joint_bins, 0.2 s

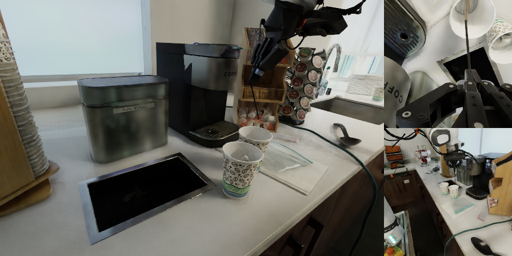R joints 10 -10 -5 -125 18 127 -65, 549 96 251, 18 28 -94, -86 51 -1, 2. Camera 257 490 321, 73 -54 -41, -57 -82 5

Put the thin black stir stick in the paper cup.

129 128 128 129 128 127 129 1
